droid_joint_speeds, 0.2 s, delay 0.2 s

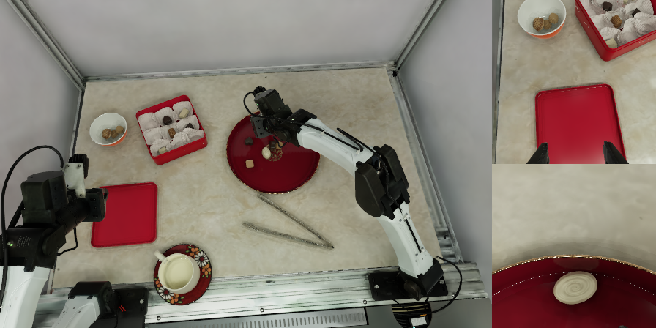R joints 37 141 118 -30 11 15, 510 -49 61, 58 20 -79, 32 -95 -1, 52. L joints -3 50 51 -52 0 0, 246 386 207, 62 -3 -78, -6 -100 -1, 39. Camera -10 37 927, 40 -2 -92, -6 -100 0

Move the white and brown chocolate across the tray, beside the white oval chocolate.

[-0.01, 0.12, 0.10, 0.03, -0.01, -0.01, 0.41, 0.00, 0.00, 0.00, 0.00, 0.00, 0.00, 0.58]
